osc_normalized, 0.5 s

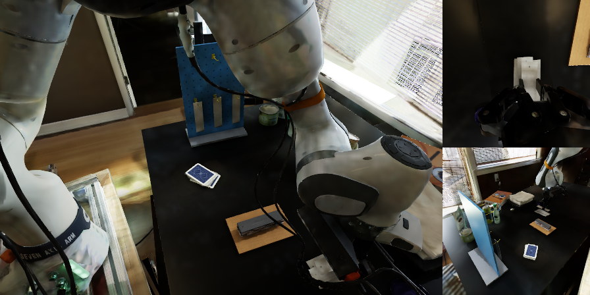R 508 -306 53, 0 1 -100, 23 97 1, 31. Camera 160 -400 626, 37 66 -65, 86 -51 -2

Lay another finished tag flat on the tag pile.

[0.002, -0.002, -0.090, 0.005, 0.003, -0.003, 0.99]
